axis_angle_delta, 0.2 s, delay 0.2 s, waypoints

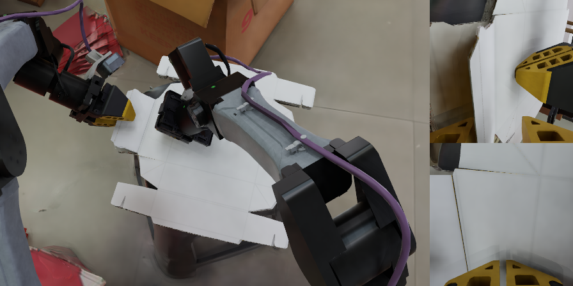R 387 123 14, 7 53 -84, -12 -84 -53, 0. L 395 202 33, -13 -82 -56, -4 -56 83, 26. Camera 118 7 700, 34 4 -94, 10 -99 0

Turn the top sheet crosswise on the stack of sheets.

right position: -0.3 -0.6 -0.7; rotation: -0.92 0.36 -0.15 1.6
left position: 0.2 -0.9 -0.1; rotation: 0.97 -0.23 -0.02 15.9; gripper: 0.7
